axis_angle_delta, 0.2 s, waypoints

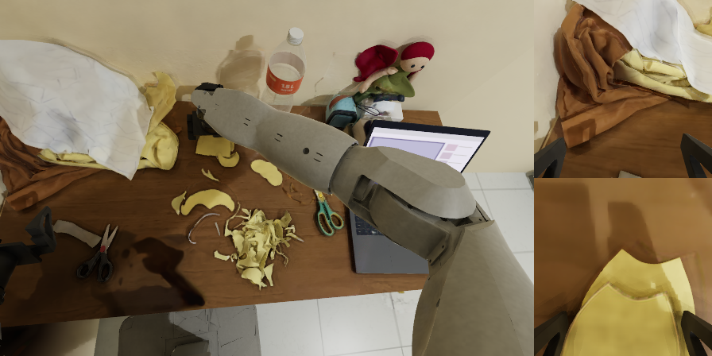R 673 -135 16, 24 0 -97, -1 -100 0, 89. L 439 248 130, 92 1 -39, 1 -100 -1, 89. Camera 274 -135 693, 33 -19 -92, -13 -98 15

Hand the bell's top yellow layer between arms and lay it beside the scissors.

right position: -0.2 0.0 -0.1; rotation: -0.99 0.04 0.12 0.4; gripper: 9.0
left position: 0.1 0.0 0.2
